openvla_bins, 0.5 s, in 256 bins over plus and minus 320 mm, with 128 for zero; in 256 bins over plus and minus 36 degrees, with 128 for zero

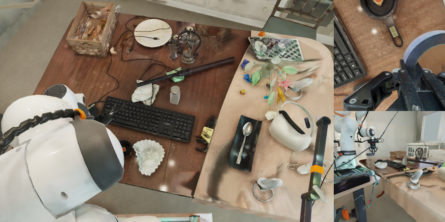R -319 101 985, 1 46 89, -60 71 -36, 16. Camera 1065, 0 -45 -89

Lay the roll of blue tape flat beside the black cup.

122 145 156 127 124 122 0
